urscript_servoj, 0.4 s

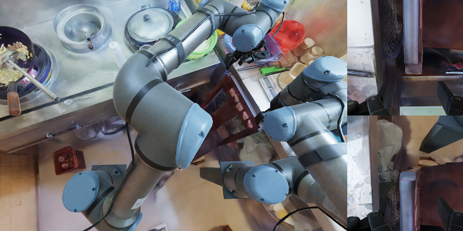R joints -79 -60 -137 -81 89 171, 247 -397 156, -13 -5 -99, -34 94 0, 65. L joints -130 -136 -51 -82 90 120, 527 -306 158, 0 0 -100, -34 94 0, 65. Camera 68 12 765, 32 -2 -95, -3 -100 2
servoj([-1.3781, -1.0448, -2.3957, -1.4137, 1.5480, 2.9819]) # right
rq_move(67) # right
servoj([-2.2637, -2.3783, -0.8946, -1.4386, 1.5671, 2.0873]) # left
rq_move(67) # left

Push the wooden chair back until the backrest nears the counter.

halt
